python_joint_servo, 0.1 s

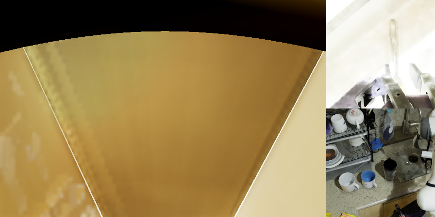R joints -31 41 -11 -118 10 145 3, 366 -354 97, -20 12 -97, 78 62 -8, 35. Camera 531 805 1510, -12 -76 -64, -99 15 0
arm.servo_j([-0.536, 0.719, -0.197, -2.052, 0.170, 2.532, 0.046])
arm.gripper.move(0.035)

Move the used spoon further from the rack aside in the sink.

arm.servo_j([-0.561, 0.760, -0.178, -1.994, 0.178, 2.490, 0.021])
